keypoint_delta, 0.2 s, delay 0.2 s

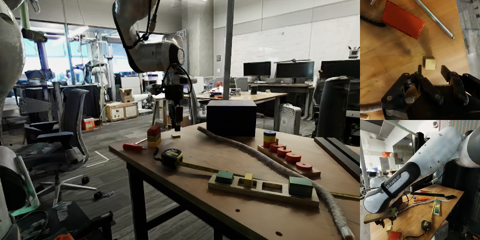R -23 217 852, 0 100 -2, -27 1 96, 46. Camera 257, -1 21 98, 100 3 0

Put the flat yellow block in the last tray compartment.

R500518501499501505501500497
